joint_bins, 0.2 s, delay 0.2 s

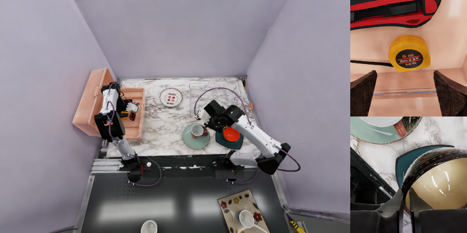R joints 41 69 74 -80 6 -23, 167 -198 200, 24 10 -96, 88 -45 18, 7. L joints 14 105 92 -78 6 110, 334 415 125, 0 -8 -100, -100 9 -1, 80. Camera -167 41 950, 49 0 -87, -1 -100 0

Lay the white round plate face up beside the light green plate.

128 128 128 128 128 128 0 115 115 119 141 134 120 185
